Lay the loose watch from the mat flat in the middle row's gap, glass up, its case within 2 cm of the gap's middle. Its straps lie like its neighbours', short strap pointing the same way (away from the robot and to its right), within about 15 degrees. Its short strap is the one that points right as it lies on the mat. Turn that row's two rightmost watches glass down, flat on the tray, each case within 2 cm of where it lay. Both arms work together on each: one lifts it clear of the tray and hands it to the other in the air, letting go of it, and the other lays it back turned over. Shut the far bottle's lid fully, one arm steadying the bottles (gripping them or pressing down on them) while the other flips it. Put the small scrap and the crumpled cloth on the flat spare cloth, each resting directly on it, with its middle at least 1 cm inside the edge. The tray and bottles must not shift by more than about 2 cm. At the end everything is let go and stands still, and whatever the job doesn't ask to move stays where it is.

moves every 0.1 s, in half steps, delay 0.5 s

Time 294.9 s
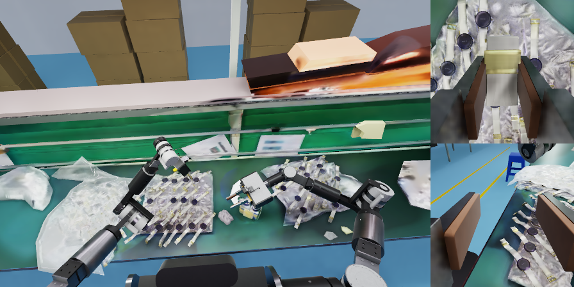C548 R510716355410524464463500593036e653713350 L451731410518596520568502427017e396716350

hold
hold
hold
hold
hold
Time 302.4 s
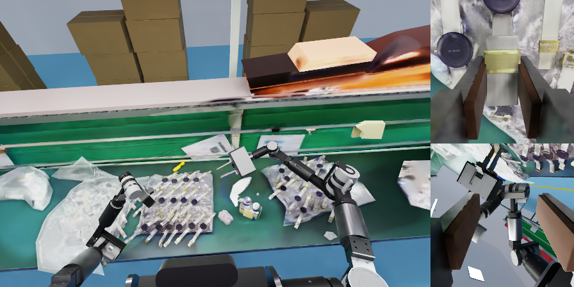C548 R499727404411534470544551426036e623705364 L405772384511599511572500431017e358755329

R498504506482506493500e490514499 L491514489e503514488
R498506506484506495500 L491512489498500502500e503514488
R500504506486506495500 L493512491
R500504504486506495500 L492512493
R498504504486504497500 L493510491
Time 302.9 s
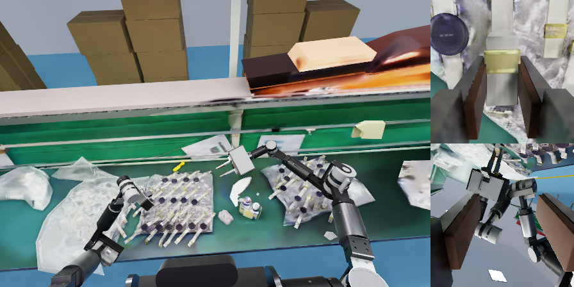C548 R498729405411534469542535416036e621704365 L402775382511599511572500431017e356758326

R498502504488504497500 L495508492
R498502504492504497500 L494508494
R500502502492502497500 L494508496
R500502502492502497500 L494508496
R500502504494502498500e494510500 L494506494
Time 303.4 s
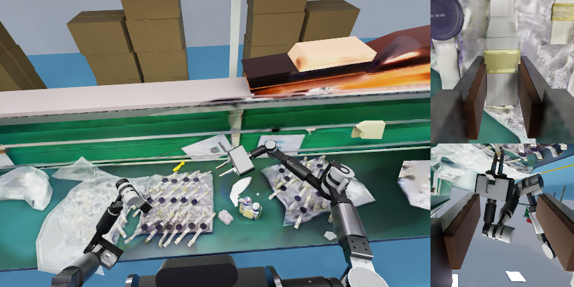C548 R498730406411534469539520410036e619706365 L400778380510599510572500431017e355760323

R500502502494502498500e494512500 L496506496
R498502502494502498500 L496506496
R500500502496502498500 L496504496
R500500502496502500500 L498504498
R500502500496500500500 L498504498e510506497
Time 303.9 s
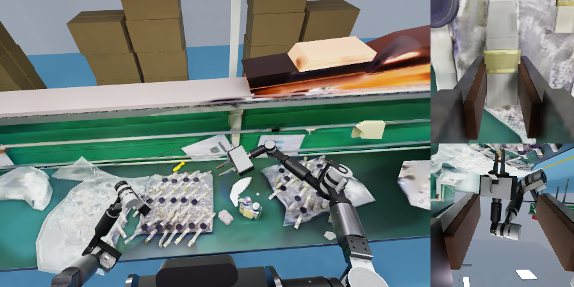C548 R498731407411534469537512408036e618706365 L399780378510599510572500431017e354762321

R500502500496500498500 L496504498e510508497
R498500502496502498500 L498504498
L498502496
R500500500496502500500 L498502496
R500500500 L498504498
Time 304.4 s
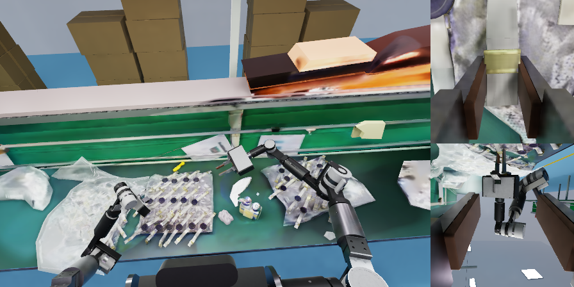C548 R498731408411534469536507407036e617707365 L398781377510599510572500431017e353763320

R500502502498500500500 L498504498
R500502502496500498500 L498504498
L498504498
R500500502496502500500 L496504498
L496502498
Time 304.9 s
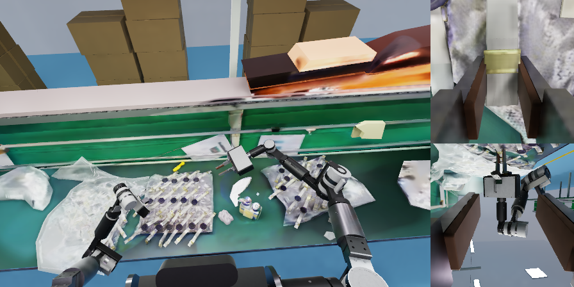C548 R497731408411534469534504406036e616707366 L397782376510599510572500431017e354764318

hold
hold
hold
hold
L500500500498500500518
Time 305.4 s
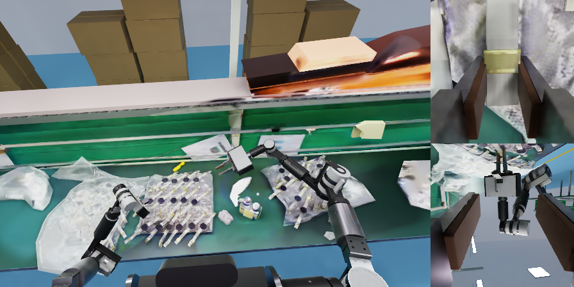C548 R497731408411534469534501406036e616707366 L396783376510599510572500431017e353765317

L500500500498500500518
L500500500500500500507
hold
hold
hold
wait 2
